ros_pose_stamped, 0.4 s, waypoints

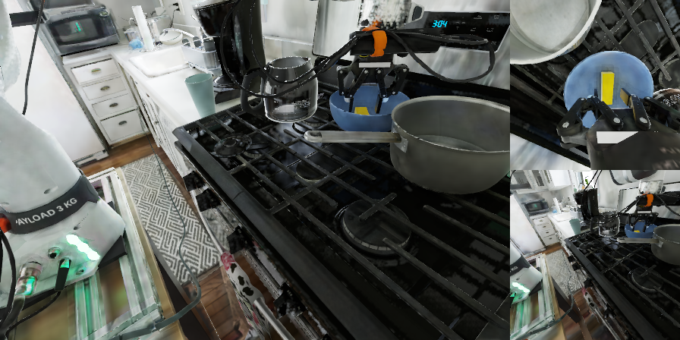R 636 -127 80, -3 3 -100, -71 71 4, 57. Camera 152 -463 356, 36 70 -61, 83 -54 -13
pose: {position: {x: 0.6357, y: -0.1267, z: 0.0796}, orientation: {x: 0.384, y: -0.923, z: -0.018, w: 0.008}}
gripper: {position: 0.0570}

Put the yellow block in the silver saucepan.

pose: {position: {x: 0.6361, y: -0.1271, z: 0.0521}, orientation: {x: 0.394, y: -0.919, z: -0.003, w: 0.000}}
gripper: {position: 0.0571}
